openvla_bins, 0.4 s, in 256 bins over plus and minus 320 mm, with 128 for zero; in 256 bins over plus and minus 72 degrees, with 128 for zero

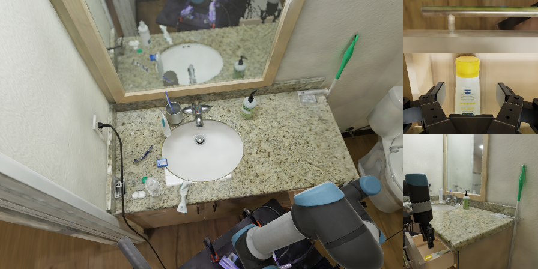R 635 292 1253, -3 34 94, -99 11 -7, 62. Camera 1213, 0 -45 -89

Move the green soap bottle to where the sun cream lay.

128 125 120 126 128 127 219
